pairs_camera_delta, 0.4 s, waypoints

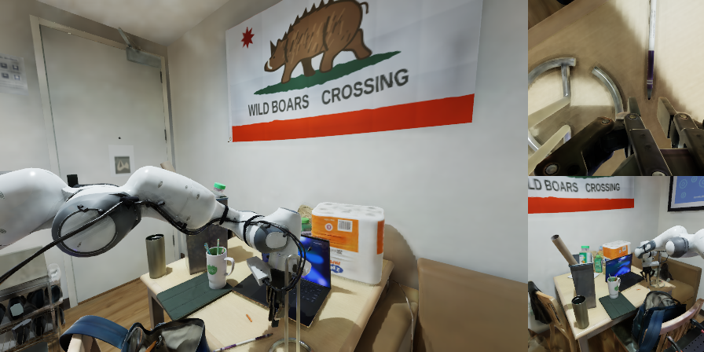R 29 449 660, -15 99 -2, -32 -3 95, 24. Camera 582, -2 -99 -12

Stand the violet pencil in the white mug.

position x=-29 y=+41 z=+3 rotation rx=+0.2 ry=+0.5 rz=+0.3 grip=-1
